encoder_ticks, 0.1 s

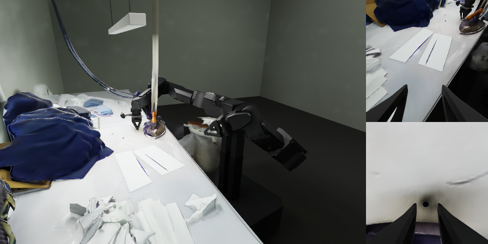R joints -113 61 118 -101 -115 -58 72, 533 -385 21, 0 0 -100, -39 -92 0, 30. L joints 69 -69 -31 82 120 -44 -87, 522 365 251, 38 -77 -51, -90 -44 0, 49. Torso joints 200. Base. Camera 1056 994 585, -51 -79 -34, -84 55 0
763,2738,3387,903,743,1388,2869,30,2834,1268,1693,2976,3417,1548,1057,49,200,0,0,2048

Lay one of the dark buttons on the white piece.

767,2740,3386,900,742,1387,2864,29,2834,1268,1693,2976,3417,1548,1057,50,200,0,0,2048
